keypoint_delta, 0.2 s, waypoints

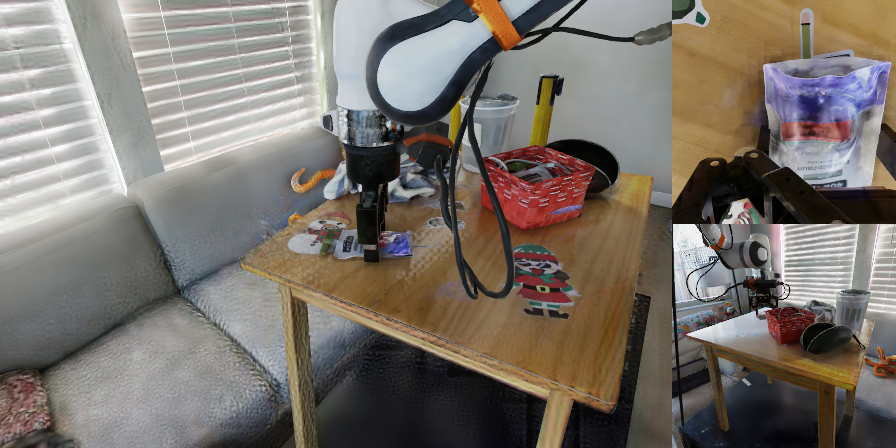R 36 341 563, 0 100 0, -21 0 -98, 75. Camera 348, -3 47 88, 100 7 0

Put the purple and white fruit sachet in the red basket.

R498500500492501461509500539
